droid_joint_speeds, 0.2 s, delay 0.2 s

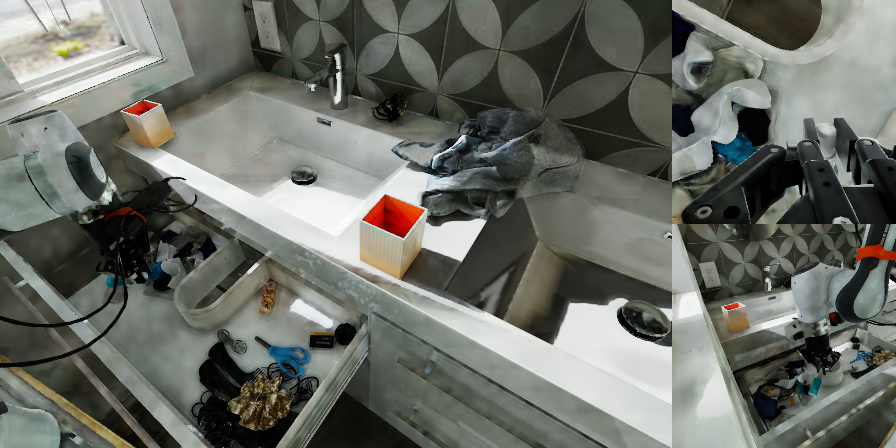R joints -21 15 33 -157 -46 158 -53, 322 100 -134, -6 -15 -99, -94 -32 11, 15. Camera 111 -489 444, 62 35 -71, 44 -89 -5

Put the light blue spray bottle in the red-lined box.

[-0.01, -0.36, -0.04, 0.04, -0.24, -0.45, 0.09, 1.00]
